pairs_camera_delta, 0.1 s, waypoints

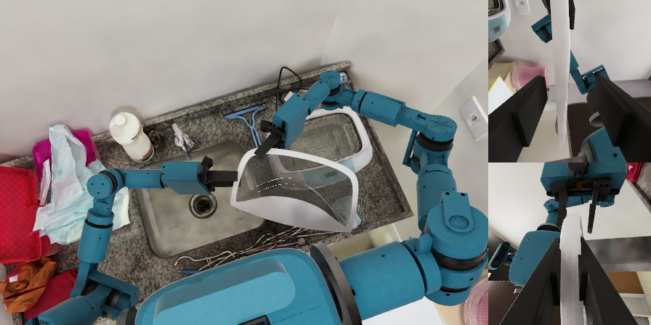R 41 -20 963, -64 68 -36, 0 47 88, 10. L -24 39 943, 99 0 -15, -15 -31 -94, 41. Camera 1241, 0 -30 -95

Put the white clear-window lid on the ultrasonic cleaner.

R: position x=+1 y=-2 z=+0 rotation rx=+0.1 ry=-0.3 rz=+0.6 grip=-10 | L: position x=+9 y=+1 z=+0 rotation rx=+0.0 ry=-0.3 rz=+0.2 grip=-41
